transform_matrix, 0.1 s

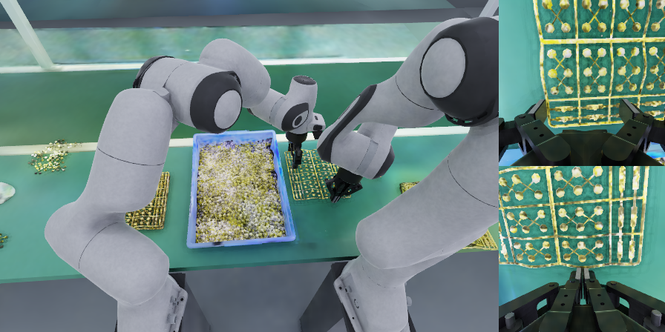R 271 -273 45, -9 19 -98, -3 -98 -19, 1. L 461 -162 34, -8 0 -100, -100 1 8, 85. Camera -236 50 858, 63 -4 -77, -7 -100 0
right matrix: 0.996 -0.028 -0.090 0.271 -0.011 -0.981 0.192 -0.273 -0.093 -0.190 -0.977 0.045; gripper: 0.001
left matrix: -0.012 -0.997 -0.075 0.461 -1.000 0.011 0.004 -0.162 -0.003 0.075 -0.997 0.034; gripper: 0.085

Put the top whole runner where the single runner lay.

right matrix: 0.997 -0.026 -0.076 0.278 -0.011 -0.981 0.193 -0.271 -0.079 -0.192 -0.978 0.040; gripper: 0.000
left matrix: -0.012 -0.997 -0.081 0.455 -1.000 0.012 0.005 -0.166 -0.004 0.081 -0.997 0.028
